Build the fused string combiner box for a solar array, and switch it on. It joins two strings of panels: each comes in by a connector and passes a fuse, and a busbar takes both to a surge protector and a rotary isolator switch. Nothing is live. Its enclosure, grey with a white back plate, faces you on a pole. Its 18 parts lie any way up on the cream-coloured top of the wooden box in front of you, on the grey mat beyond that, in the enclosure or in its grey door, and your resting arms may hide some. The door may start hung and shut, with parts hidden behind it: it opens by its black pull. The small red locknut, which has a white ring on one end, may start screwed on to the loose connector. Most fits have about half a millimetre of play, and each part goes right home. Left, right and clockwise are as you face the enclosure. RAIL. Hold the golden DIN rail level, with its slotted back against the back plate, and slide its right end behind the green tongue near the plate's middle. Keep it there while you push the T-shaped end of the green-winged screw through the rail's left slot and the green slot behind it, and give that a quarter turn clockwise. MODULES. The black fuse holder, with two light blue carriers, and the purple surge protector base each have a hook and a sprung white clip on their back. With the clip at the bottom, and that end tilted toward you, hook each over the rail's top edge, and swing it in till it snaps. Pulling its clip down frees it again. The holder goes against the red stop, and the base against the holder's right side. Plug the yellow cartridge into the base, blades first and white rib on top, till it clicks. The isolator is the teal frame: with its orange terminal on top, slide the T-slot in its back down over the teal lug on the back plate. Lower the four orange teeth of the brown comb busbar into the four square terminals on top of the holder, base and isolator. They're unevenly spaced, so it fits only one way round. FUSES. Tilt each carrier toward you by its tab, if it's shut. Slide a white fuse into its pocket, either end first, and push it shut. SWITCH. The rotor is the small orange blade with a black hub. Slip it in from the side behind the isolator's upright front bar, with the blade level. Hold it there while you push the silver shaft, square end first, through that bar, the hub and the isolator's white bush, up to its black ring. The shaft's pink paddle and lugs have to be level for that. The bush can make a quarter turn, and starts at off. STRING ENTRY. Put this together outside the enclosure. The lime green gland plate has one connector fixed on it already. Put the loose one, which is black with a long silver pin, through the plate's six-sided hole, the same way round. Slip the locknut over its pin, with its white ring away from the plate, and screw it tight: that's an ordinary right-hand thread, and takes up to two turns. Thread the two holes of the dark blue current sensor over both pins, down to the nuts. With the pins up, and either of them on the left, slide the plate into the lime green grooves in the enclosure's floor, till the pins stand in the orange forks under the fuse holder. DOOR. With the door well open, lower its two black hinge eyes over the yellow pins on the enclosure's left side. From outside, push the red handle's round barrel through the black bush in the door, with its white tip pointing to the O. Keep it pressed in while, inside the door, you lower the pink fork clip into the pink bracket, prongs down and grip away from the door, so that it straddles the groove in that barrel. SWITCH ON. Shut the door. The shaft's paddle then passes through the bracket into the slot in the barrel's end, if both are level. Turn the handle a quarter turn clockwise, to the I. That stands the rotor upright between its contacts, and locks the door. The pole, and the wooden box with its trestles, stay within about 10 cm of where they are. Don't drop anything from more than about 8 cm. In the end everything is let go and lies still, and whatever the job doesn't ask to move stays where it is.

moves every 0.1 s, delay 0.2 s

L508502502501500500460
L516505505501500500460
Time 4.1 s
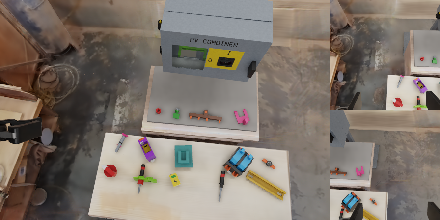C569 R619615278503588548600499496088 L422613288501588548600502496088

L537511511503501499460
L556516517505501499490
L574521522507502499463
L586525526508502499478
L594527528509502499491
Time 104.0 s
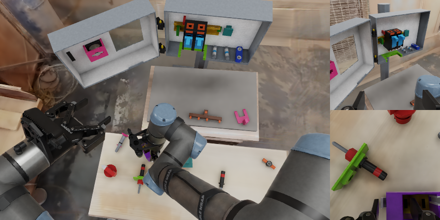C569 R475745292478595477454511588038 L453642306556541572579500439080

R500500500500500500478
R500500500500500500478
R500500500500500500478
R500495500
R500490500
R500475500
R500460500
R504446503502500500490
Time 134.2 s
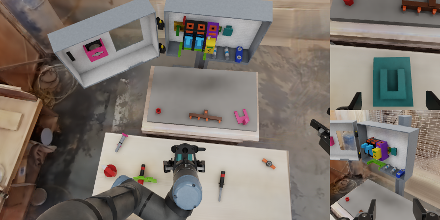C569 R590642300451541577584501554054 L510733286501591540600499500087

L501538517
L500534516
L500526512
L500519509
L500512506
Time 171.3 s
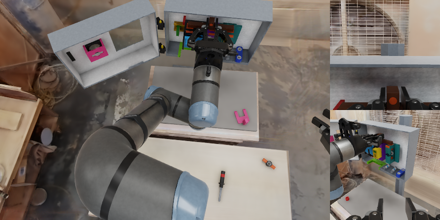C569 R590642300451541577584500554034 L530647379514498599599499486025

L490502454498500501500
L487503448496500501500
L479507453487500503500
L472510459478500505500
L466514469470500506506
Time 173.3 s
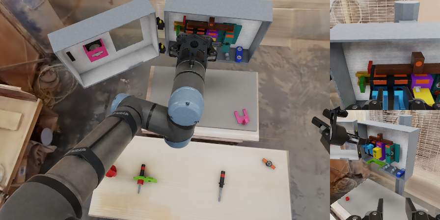C569 R590642300451541577584500554034 L517653367513542590599501485031

hold
L500501499
L500502499
L500504499
L500506498
L500507496
L499507495
L499506494
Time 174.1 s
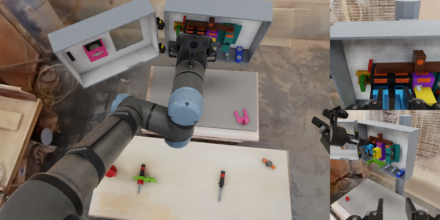C569 R590642300451541577584500554034 L517654367513542590599501485031

L499505493
L499507491
L499508490
L499510489
L499510488
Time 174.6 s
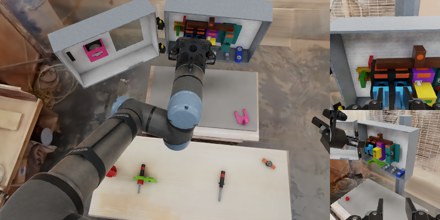C569 R590642300451541577584500554034 L516656366513542590599501485031

L499509490
L499509491
L499508492
L499508493
L499508493
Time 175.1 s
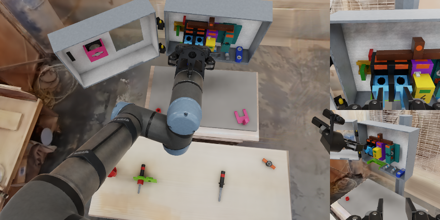C569 R590642300451541577584500554034 L516658363513542590599501485031

L499508494
L500508494
L500508495
L500508496
L500507496
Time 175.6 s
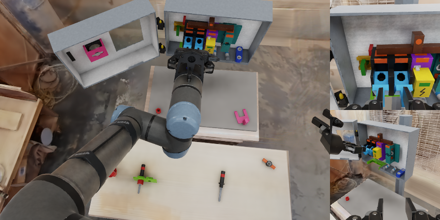C569 R590642300451541577584500554034 L516660361513542590599501485031

L500507496
L500507497
L500507497
L500506497
L500506497
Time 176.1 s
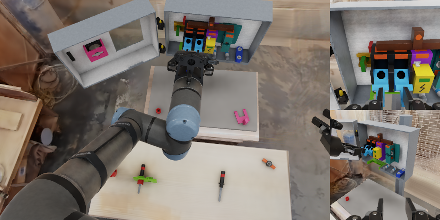C569 R590642300451541577584500554034 L516662360513541590599501485031

L500506497
L500506498
L500506498
L500506498
L500506498
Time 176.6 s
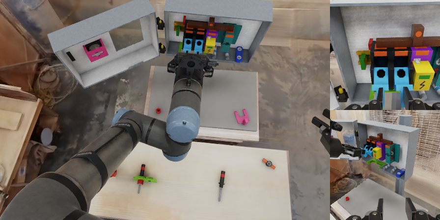C569 R590642300451541577584500554034 L516663360513541590599501485031

L500500500
L500500500
hold
L500499499
L500498499
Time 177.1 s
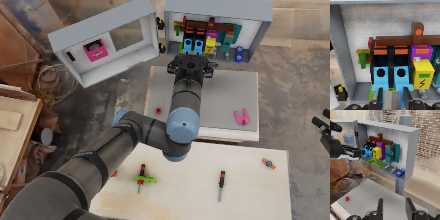C569 R590642300451541577584500554034 L516663360513542590599501485031

L500498499
L500498499
L499495495
L498492491
L497485480
L495478471
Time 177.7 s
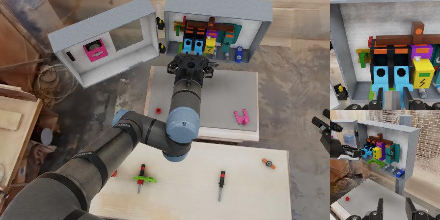C569 R590642300451541577584500554034 L516663359513542590599501485031

L499480466504500499500
L502484464507500499500
L511498469512499498500
L518510475516499498500
L522520486515499498500
